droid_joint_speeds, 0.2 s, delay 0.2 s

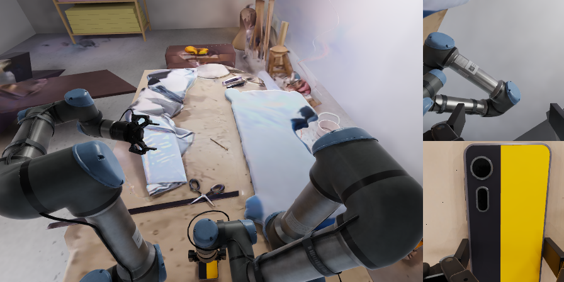R joints 3 -84 -151 -35 90 92, 116 -22 16, 0 0 -100, 0 -100 0, 79. L joints -65 -105 -85 -170 41 49, 434 142 421, -28 -96 0, 62 -18 77, 87. Camera -106 -39 936, 70 -3 -71, -5 -100 -2

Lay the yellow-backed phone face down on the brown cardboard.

[0.00, 0.00, 0.00, 0.00, 0.00, 0.00, 0.00, 0.00, 0.00, 0.00, 0.00, 0.00, 0.00, 0.00]
